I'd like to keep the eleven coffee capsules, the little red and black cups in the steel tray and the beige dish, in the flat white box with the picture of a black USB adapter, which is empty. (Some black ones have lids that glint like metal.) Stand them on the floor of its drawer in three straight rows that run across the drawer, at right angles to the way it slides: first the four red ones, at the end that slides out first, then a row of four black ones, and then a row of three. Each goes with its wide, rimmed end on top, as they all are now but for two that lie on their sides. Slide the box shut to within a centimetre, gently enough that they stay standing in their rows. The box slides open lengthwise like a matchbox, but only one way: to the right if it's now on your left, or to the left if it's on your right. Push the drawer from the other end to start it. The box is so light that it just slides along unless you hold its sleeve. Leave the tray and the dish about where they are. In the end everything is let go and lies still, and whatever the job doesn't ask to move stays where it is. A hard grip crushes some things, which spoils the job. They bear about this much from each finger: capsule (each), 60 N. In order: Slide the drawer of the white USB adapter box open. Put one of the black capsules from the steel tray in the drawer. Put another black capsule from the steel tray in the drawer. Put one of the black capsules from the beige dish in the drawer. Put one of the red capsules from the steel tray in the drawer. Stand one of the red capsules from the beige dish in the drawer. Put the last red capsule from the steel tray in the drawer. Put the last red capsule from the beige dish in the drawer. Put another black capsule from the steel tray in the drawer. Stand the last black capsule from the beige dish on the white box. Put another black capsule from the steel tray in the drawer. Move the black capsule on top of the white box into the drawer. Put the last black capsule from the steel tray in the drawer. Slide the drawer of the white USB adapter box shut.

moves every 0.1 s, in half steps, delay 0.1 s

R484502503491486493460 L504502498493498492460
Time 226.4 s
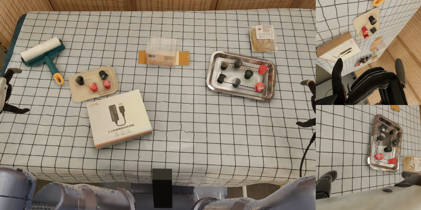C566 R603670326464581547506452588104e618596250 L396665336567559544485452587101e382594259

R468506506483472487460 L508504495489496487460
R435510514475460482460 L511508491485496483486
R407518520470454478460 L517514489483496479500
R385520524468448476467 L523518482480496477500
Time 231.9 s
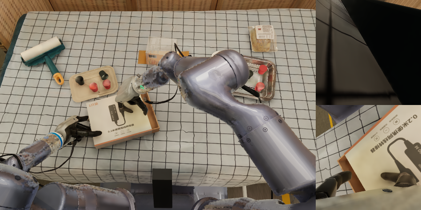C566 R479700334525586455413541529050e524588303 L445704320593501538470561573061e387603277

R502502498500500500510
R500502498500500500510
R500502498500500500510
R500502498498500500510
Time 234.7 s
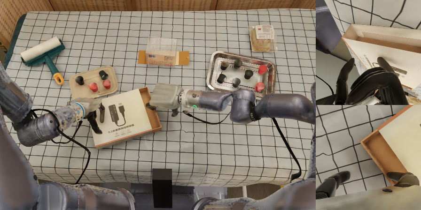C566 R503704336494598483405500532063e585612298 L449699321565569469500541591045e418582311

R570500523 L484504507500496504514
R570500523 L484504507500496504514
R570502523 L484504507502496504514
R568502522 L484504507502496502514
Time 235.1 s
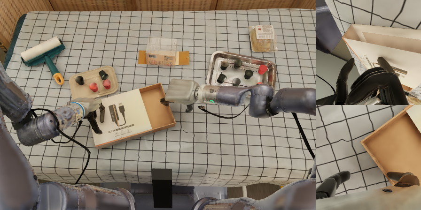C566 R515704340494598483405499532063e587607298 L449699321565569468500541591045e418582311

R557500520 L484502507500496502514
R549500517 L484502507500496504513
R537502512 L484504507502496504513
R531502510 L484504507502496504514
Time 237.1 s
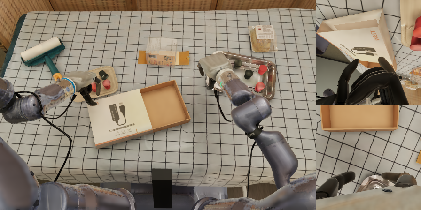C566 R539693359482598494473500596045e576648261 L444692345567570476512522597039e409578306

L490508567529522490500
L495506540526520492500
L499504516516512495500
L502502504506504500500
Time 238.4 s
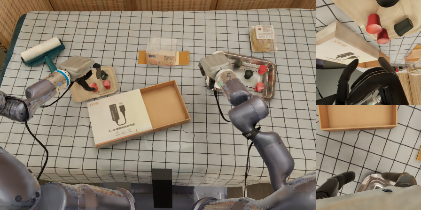C566 R540693360483598495474501597045e575648261 L442693359568570480527500596039e401590300

R524500526 L524502528
R552498559 L532524536
R570498584e565440572 L532548536
R585496599e566424582 L521564517
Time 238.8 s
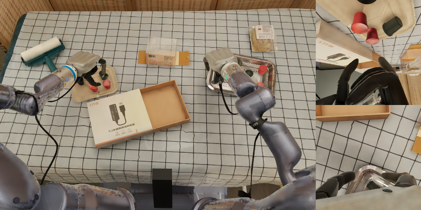C566 R548693370482598494475501597045e581642270 L448697366568571481527500596039e405596303

R585498601 L508566503
R561522574 L500556496
R537542548 L500542494
R513558519 L498520496500500502460
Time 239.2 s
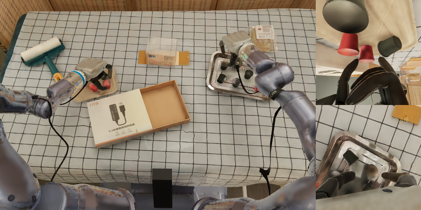C566 R561697385483598495474501597045e587631282 L449707367569570481527500596039e409605304

R505556508 L498508496500500502460
R498548502 L496502500500498500483
R498534500 L496502500500498500482
R498514502502500500460 L496500500500500500482
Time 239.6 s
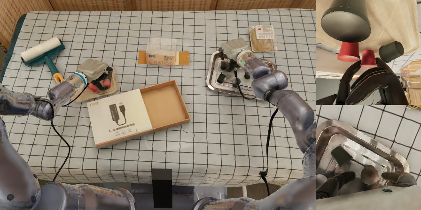C566 R562708386483598494474501597045e584629287 L449709366568571481527500596023e409607304

R498504502502500500460
R498498502500500500482
R502498502500500500482
R502498502500500500482
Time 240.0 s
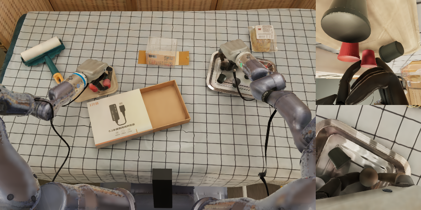C566 R562709386483598495474501597024e583630288 L449709366568571481527500596023e409607303

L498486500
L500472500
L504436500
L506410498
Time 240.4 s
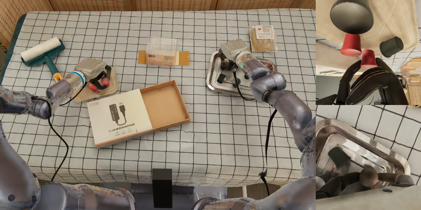C566 R562709386483598495474501597024e583629287 L449703365568571480528501596023e408601304

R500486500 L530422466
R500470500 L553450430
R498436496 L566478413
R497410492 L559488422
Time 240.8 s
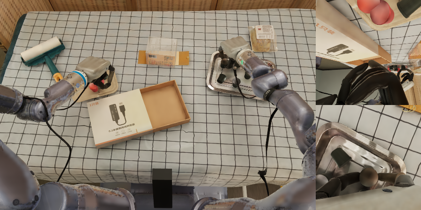C566 R561704386483598495474501597024e584630286 L456692355567571480528500596000e406591304

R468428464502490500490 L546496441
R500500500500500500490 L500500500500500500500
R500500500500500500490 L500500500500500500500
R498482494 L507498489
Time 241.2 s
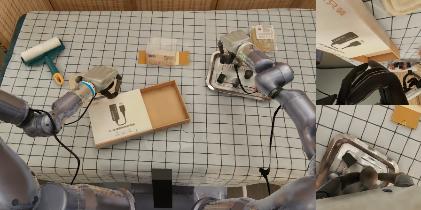C566 R560695384483598495473501596024e588631282 L461691348567572482527499596000e407593305

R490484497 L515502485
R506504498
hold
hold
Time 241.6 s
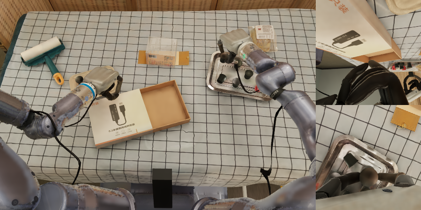C566 R558693384483598496471499596024e589630281 L463691346568571480528500596000e407593305

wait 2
R487500487500486500490 L488500505500500504540
R474500474500472500490 L476500508503500508540
R446498447500460502490 L443500520503500510529
R425498425500454500490 L420502529503500510513
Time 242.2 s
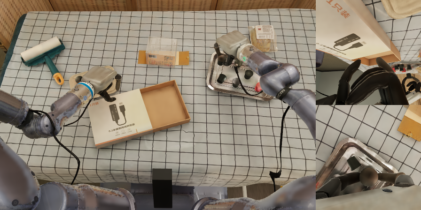C566 R554693380484599493458499591024e593624283 L459691347566573481528500596033e406592304

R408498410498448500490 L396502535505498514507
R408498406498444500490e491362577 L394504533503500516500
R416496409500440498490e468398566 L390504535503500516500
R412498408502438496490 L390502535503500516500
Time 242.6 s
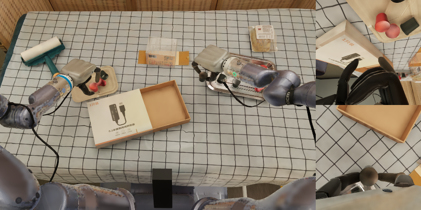C566 R535692362486598486427500569024e597603292 L439691355559579484527500596039e401587301

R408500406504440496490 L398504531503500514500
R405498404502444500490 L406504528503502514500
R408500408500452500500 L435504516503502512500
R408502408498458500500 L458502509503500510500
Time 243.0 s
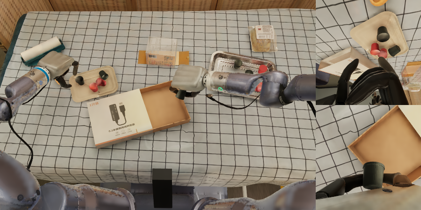C566 R514692340495599484405500530000e589596300 L418692362550585486527500596039e398587298

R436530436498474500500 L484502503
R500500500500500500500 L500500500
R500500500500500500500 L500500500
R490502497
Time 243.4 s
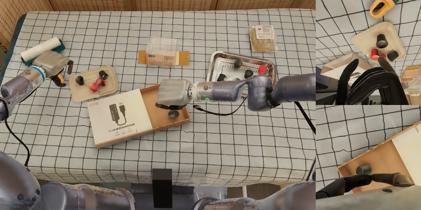C566 R508693335497599484402500522000e585596302 L416692363549586487527500596039e398587297

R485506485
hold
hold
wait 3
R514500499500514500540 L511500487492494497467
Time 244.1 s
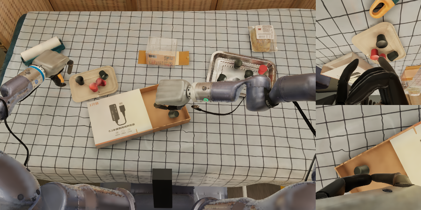C566 R506694333497598483402500519000e586597301 L416692363549586487527500596039e398586298

R528500500500528500540 L522502474482486495467
R564500498496540500529 L547502449474480494487
R590498498496546502512 L565500427469476492500
R610500499496552500507 L576504411467474488500
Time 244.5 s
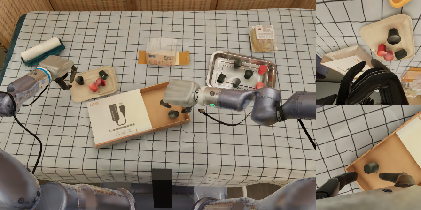C566 R518693334493599486409500542039e599608284 L425692352554581478515516598010e403580301

R614498496496556502500 L578504409467472490500
R610496499498554502500 L576504409469476492500
R606498501500550500500 L576504413474480494500
R574498501500542500500 L552524438482486497500
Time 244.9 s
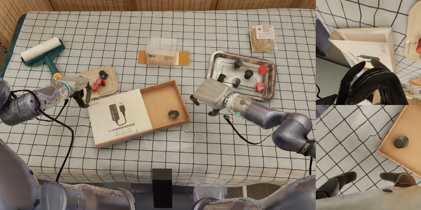C566 R538693333488598487428500570039e607624256 L439693336563573472501535594010e411575306

R548500499500536500500 L532542464492494499500
R518498499500518500500 L511540483
R506500500 L504534494
L498516502500500500540
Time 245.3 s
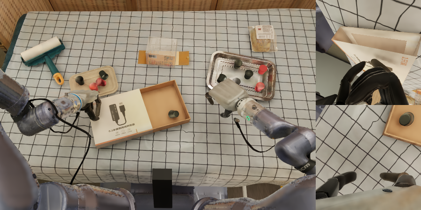C566 R546693333486598490443500582039e601633241 L445700329565570471498540591010e415580310

L500506498500500500540
L500502498500500500540
L500502498500500500535
L500502498500500500530
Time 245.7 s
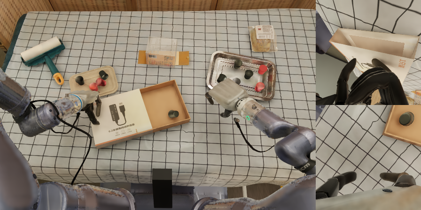C566 R546693333486598490443500582039e601633242 L445701329565570471498540592031e415582310

L500502498500500500527
L500502498498498500527
L500502498498498500527
L500502498500500500527
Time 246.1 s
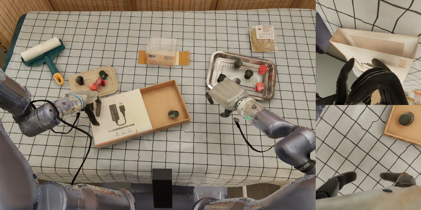C566 R546693333486598490443500582040e601633242 L445701329565570471497540591033e415582310

L500502498500500500527
L500502498500500500527
L500502498500500500527
R504512504476516498466 L502486498500500500505
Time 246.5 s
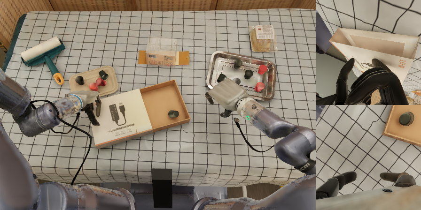C566 R546693333486598490443500582040e599635245 L445701329565570471498540592033e415581310

R507524508452532497466 L502470498500500500505
R511544515443536494488 L534456504503506492505
R517564519441536492500 L566450504505512484500
R513564513464522494500 L602470501512526463500
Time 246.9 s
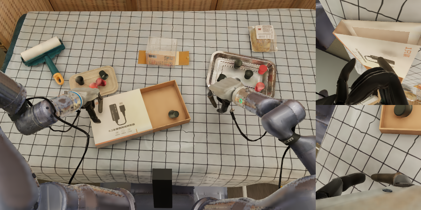C566 R548700335481590461463530588009e594639257 L450695329567568470501539592042e413579308

R504556506486506497500 L618492502518534447500
R502544500e503494510 L612506495520540441500
R500530502e508492505 L602502495518538445500
R502514502 L562508492514528465500
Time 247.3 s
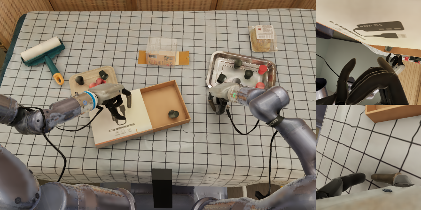C566 R549711337480585452470541586009e590638267 L475691331582539459537518591042e402593300

R500506500502500500540 L539510489514528469500
R500500502502500500540 L536506494516530463500
R500500500500500500535e508492503 L523506490515524479500
R500502500500500500523e508490505 L513504485508512495500
